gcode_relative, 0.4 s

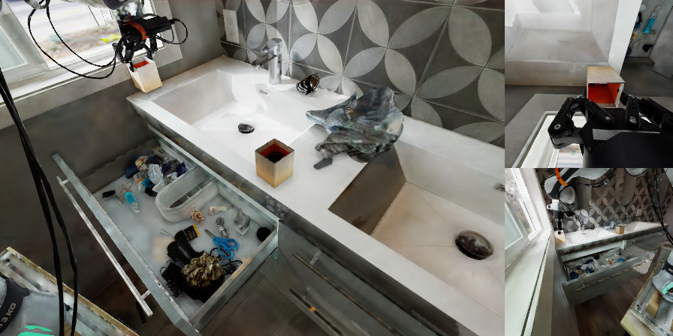R 703 272 108, 6 23 -97, -97 25 0, 72. Camera 118 -495 448, 61 36 -71, 46 -89 -6

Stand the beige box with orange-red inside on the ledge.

G91 G1 X0.7 Y2.1 Z-16.1 A0.0 B0.0 C0.0 S71.6
